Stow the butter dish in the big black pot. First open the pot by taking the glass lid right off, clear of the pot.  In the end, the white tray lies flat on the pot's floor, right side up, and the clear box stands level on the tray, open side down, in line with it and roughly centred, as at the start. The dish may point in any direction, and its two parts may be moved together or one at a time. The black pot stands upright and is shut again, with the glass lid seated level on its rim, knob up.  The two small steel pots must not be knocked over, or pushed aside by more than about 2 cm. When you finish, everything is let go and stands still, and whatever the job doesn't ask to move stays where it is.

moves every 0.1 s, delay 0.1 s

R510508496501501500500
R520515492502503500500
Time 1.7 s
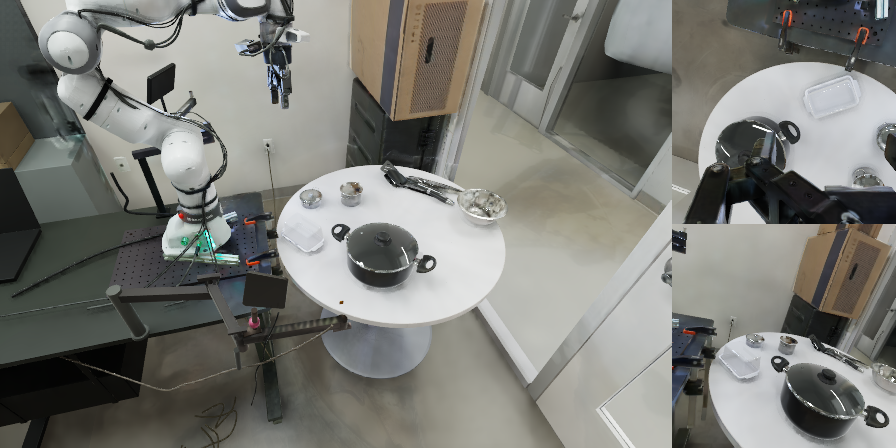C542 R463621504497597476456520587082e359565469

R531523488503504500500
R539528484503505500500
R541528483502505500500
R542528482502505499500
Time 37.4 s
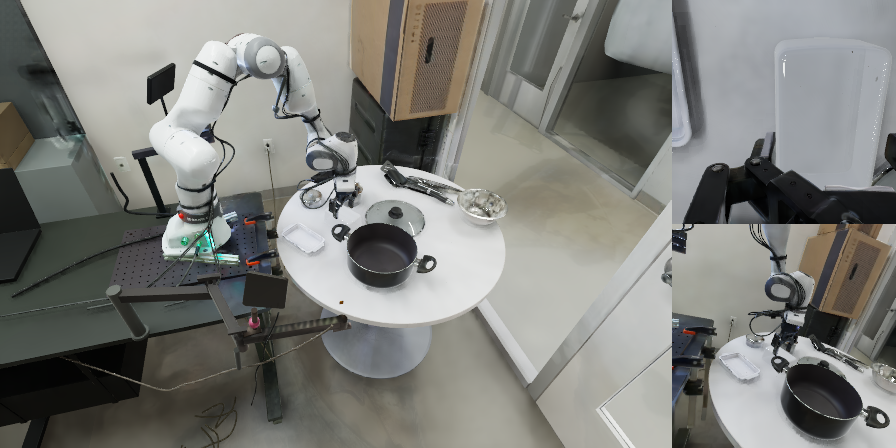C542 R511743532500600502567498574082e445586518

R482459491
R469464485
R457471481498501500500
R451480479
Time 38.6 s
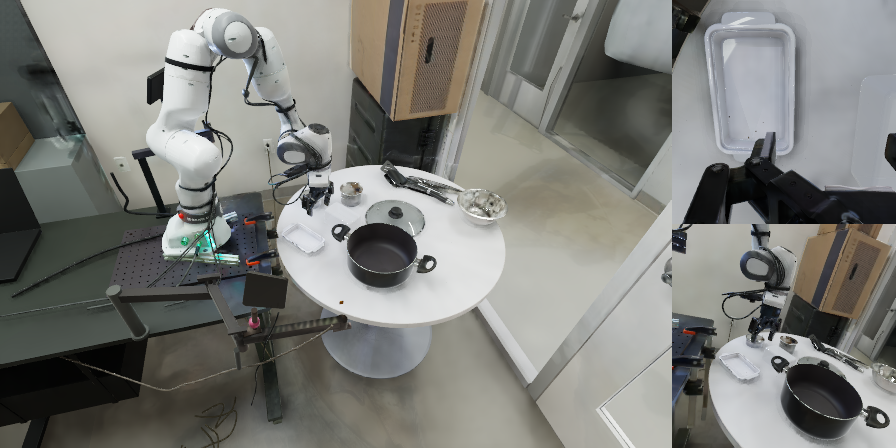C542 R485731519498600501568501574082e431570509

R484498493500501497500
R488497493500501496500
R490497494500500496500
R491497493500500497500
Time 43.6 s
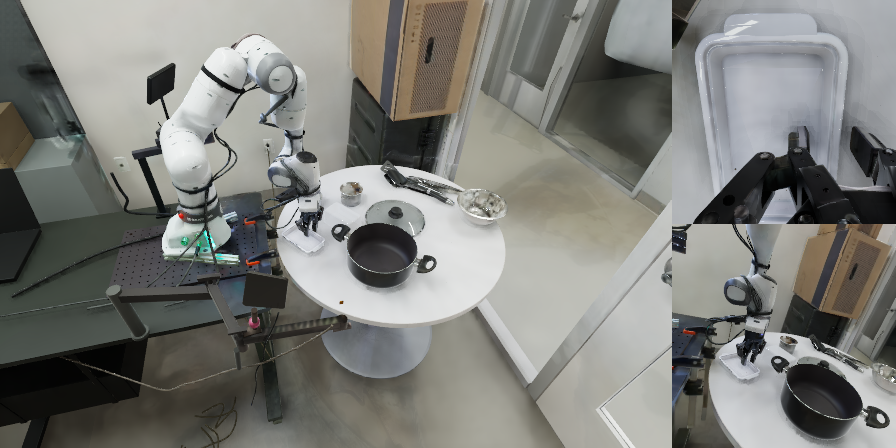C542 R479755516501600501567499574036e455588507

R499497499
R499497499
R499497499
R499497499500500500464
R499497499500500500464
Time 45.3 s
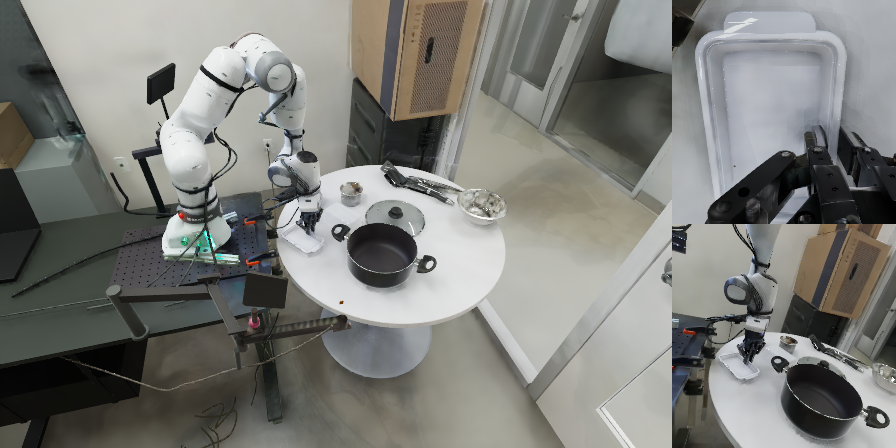C542 R478754515500600501567500574012e453586507

R500470501
R500456501
R499440502
R497428503
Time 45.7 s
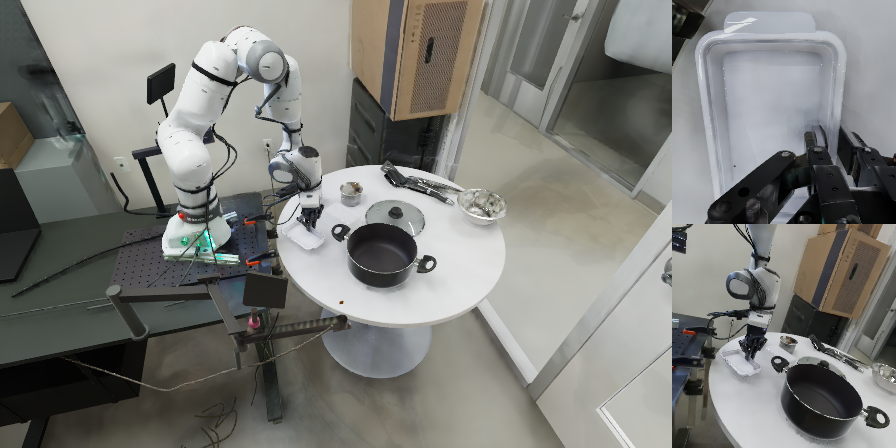C542 R480746515499600500566501575012e444579508

R498422502501500499490
R499420500
R511430491502495500490
R524440484502492500490
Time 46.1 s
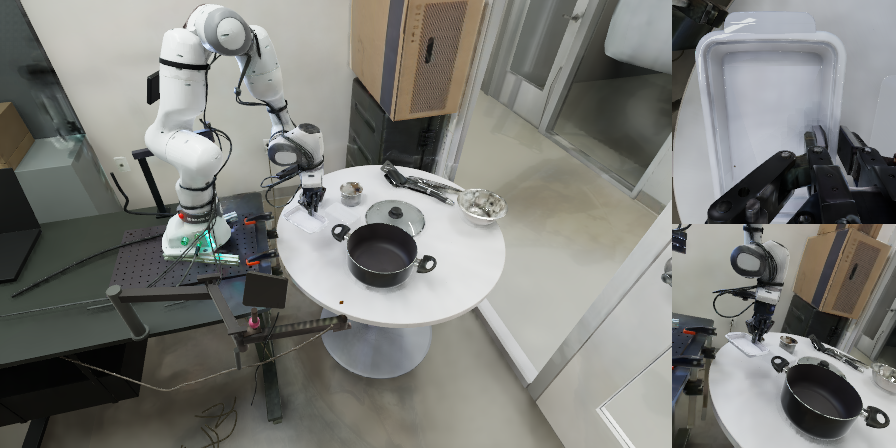C542 R482724514500600498564501577012e426566503

R536459479503489500490
R544475477502489499490
R549487479501487499490
R554494479499485498490
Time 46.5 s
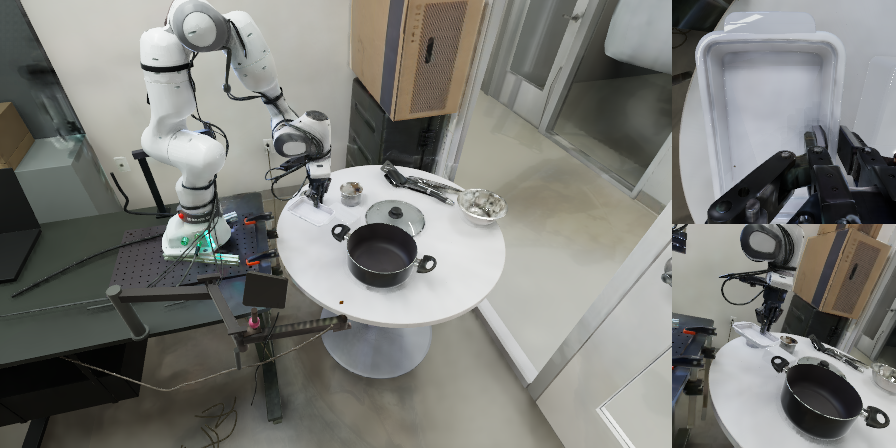C542 R490714508499600502555499583012e421560492

R558499478499485498490
R560503478498485498490
R560506478498485499490
R561507478498484499490
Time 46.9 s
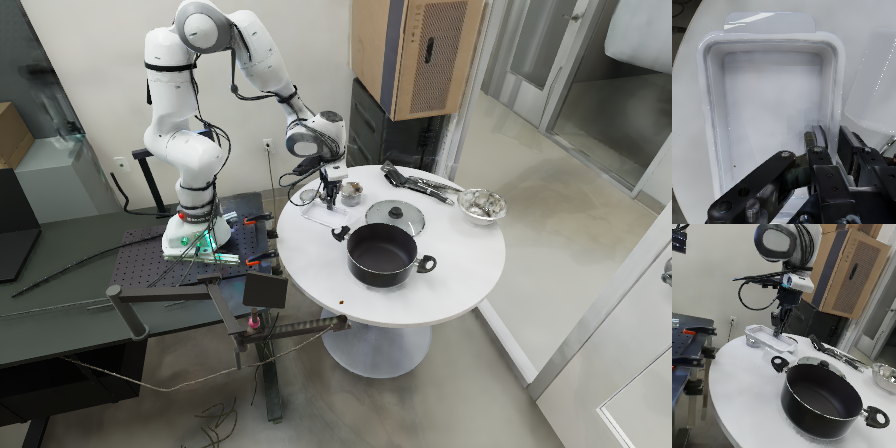C542 R502711501500600502543498590012e425562493

R560508479498484499490
R561509479498484499490
R560509480499485499490
R560510480499485499490
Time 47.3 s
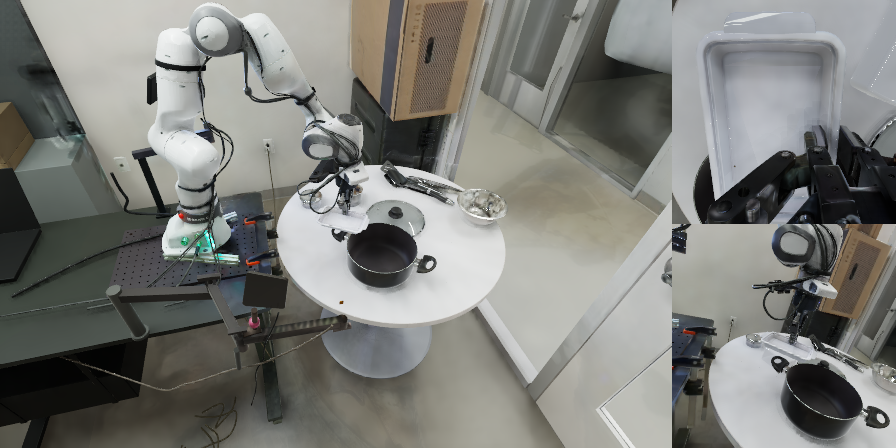C542 R515711494500600501530499596012e432565495

R560511480499485499490
R559511481499485500490
R556512484500486500490
R548512489500488500490
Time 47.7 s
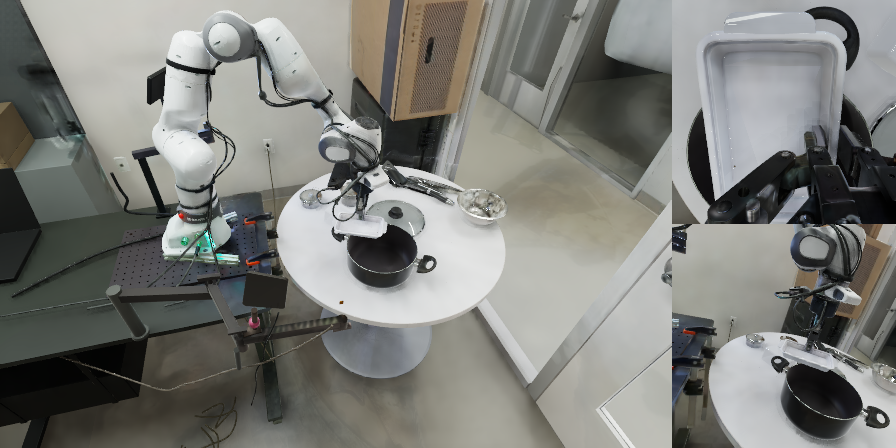C542 R527710487500600501518499598012e438569496

R541518493500491499490
R535522496501492499490
R530524498501493499490
R527524498501494499490
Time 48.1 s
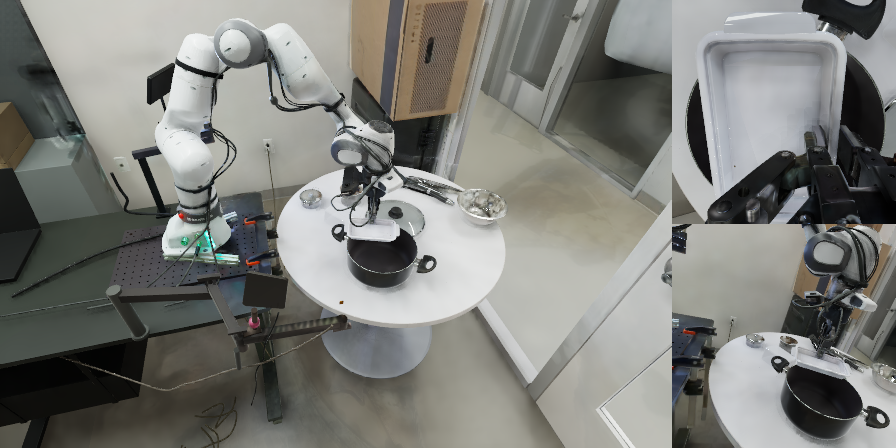C542 R535712484499600500509500600012e445573496

R525522498501495499490
R524520499501496499490
R523518500501496499490
R523518501501496499490
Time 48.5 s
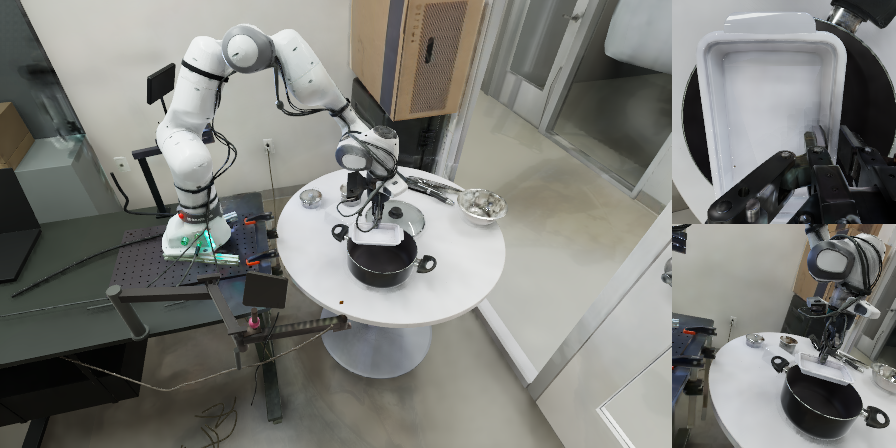C542 R538715482499600499506501600012e448576497

R522518501502496499490
R520517501502497499490
R517515502502498499490
R516513503
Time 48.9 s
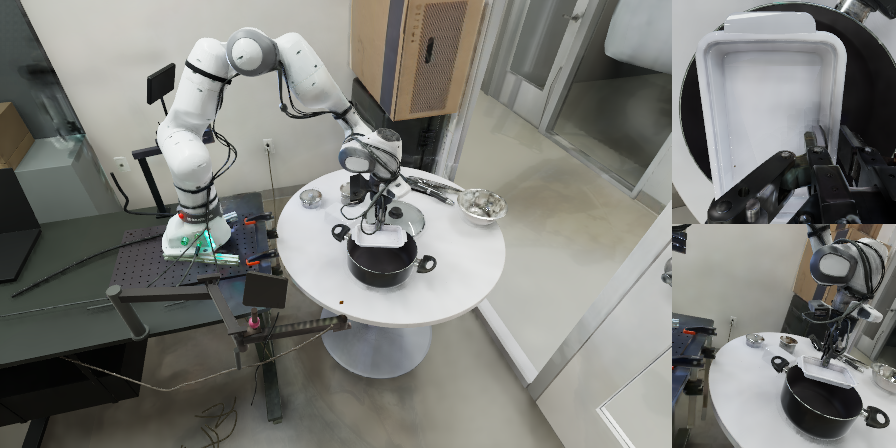C542 R540717481499600499504501600012e450578497

R514512504
R514511504
R514511504
R512511502
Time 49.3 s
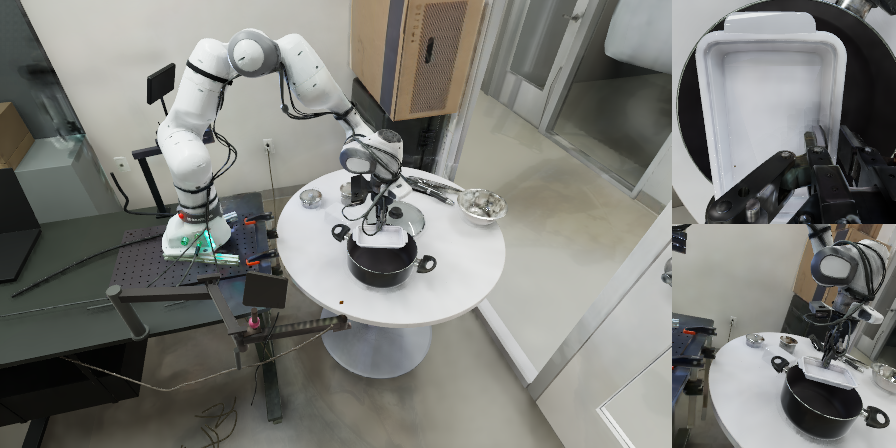C542 R541718482499600500503500600012e451579497

R509508501
R505505500
R503501500
hold
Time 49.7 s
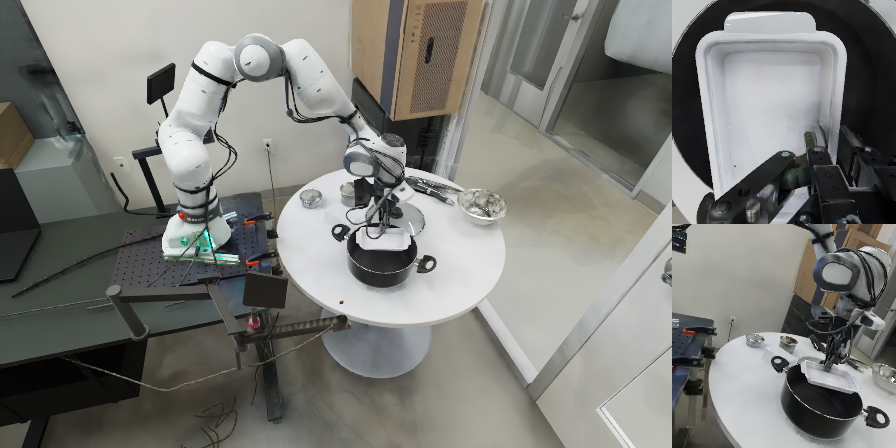C542 R543720482499600501503499600012e454582497

R499497501
R499497500
R498498500
R498498500
R498498500
R498498500
R498498500
R498498500
R497512502
R496527505
R495536505
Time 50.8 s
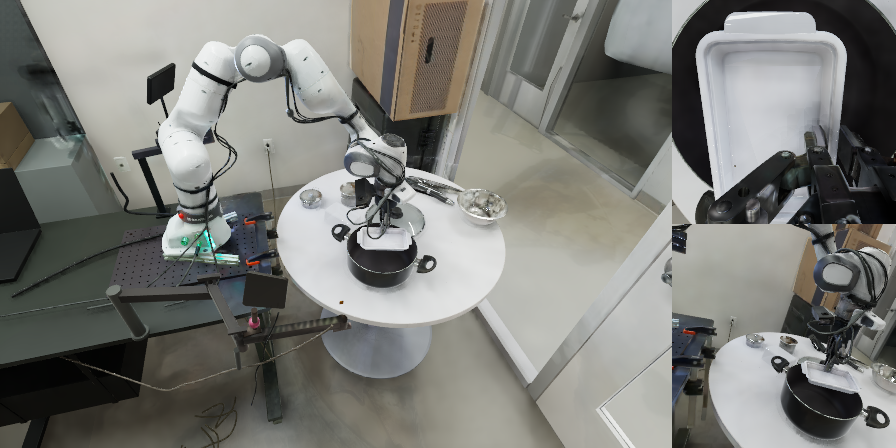C542 R544721483500600502503498600012e455583497

R497547502
R499554499
R501551497
R504550497
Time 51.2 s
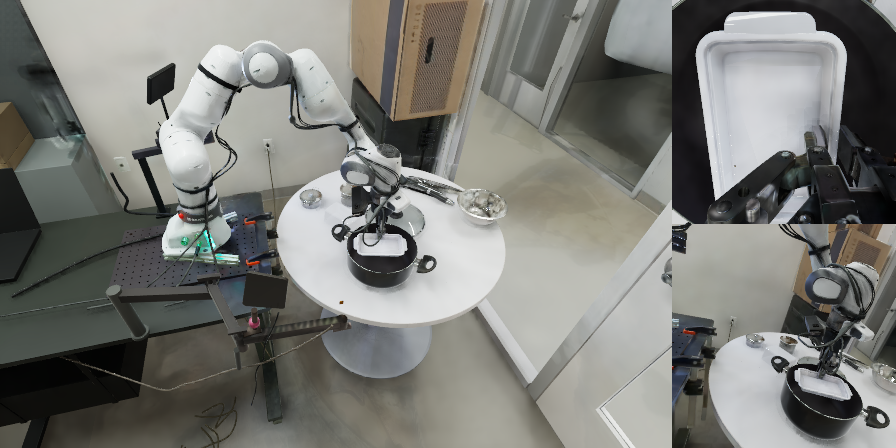C542 R541733484500600502503498600012e458588498

R508545498
R509540498
R509532499
R509528499
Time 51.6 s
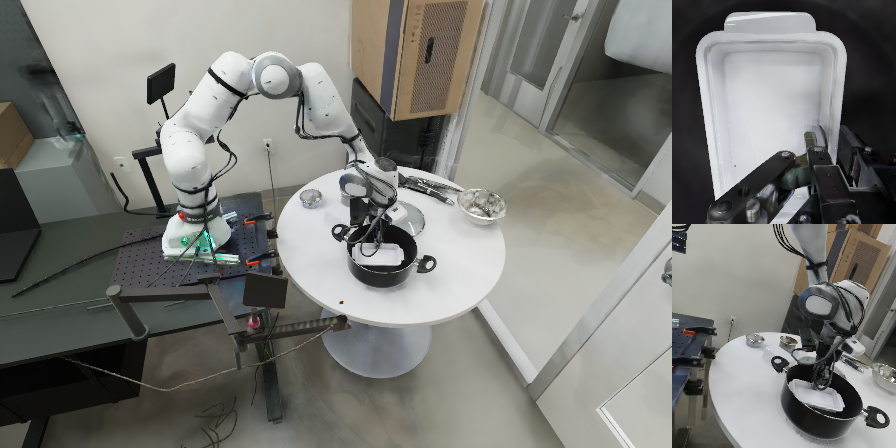C542 R540743484499600501503499600012e463594498

R509525499
R508523499
R507522499
R507519499
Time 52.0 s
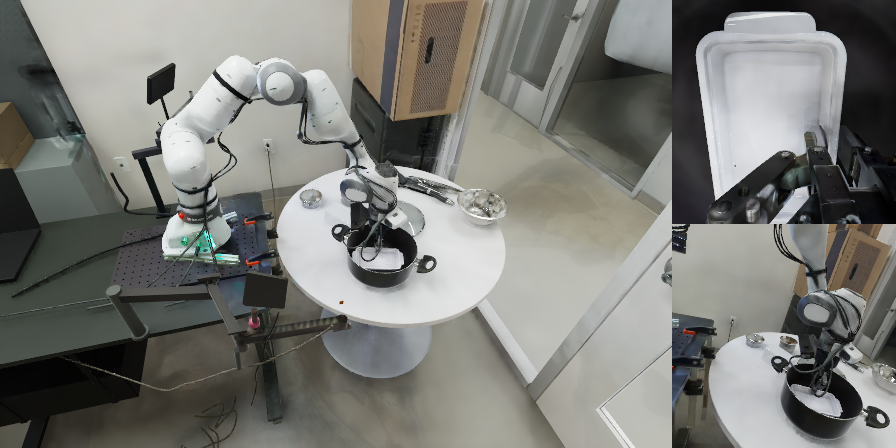C542 R541747484500600501503499600012e465597498

R506518499
R506518499
R506519499
R506518499
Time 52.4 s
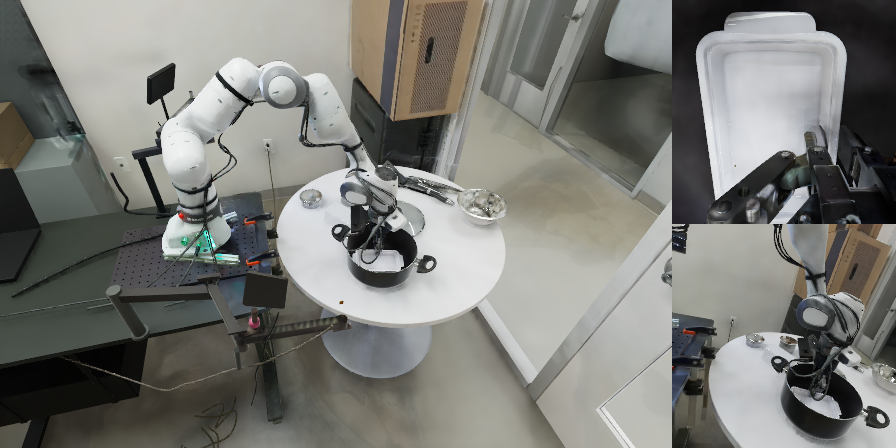C542 R541750484500600501503499600012e466599498

R506516499
R506513499
R506511499
R505510499
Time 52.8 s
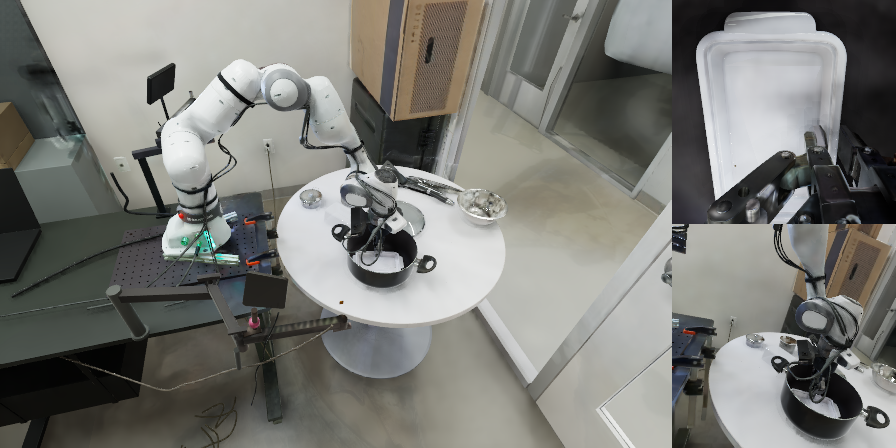C542 R541752484500600501503499600012e467601498

R505509499
R504509499
R503507499
R502504500
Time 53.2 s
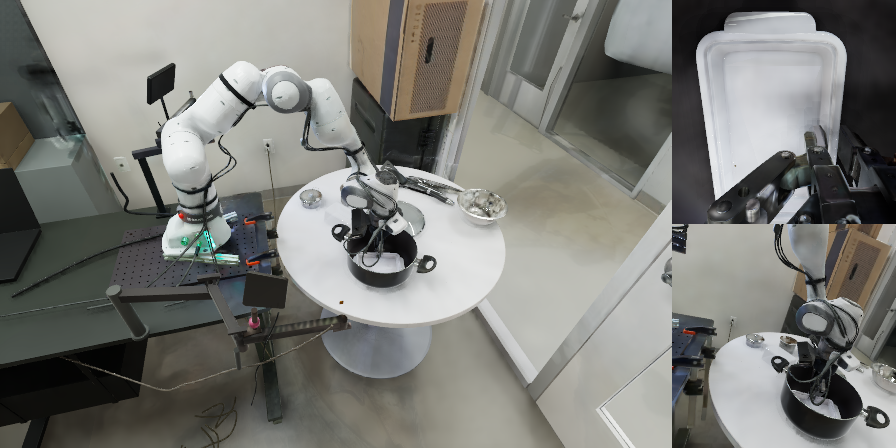C542 R542753484500600501503499600012e468602498

hold
hold
hold
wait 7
R499501500500500500519
